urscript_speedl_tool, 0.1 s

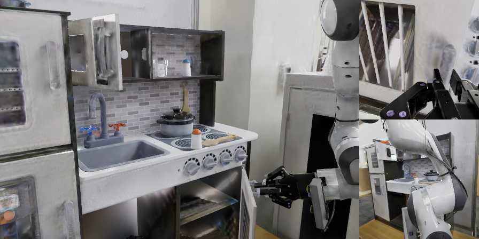R 248 399 832, -91 23 35, -25 -97 -2, 21. Camera 273, 0 21 98, 100 0 0

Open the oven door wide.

speedl(in_tool([-0.054, -0.027, -0.089, -0.11, 0.43, -0.15]), a=5)
rq_move(255)
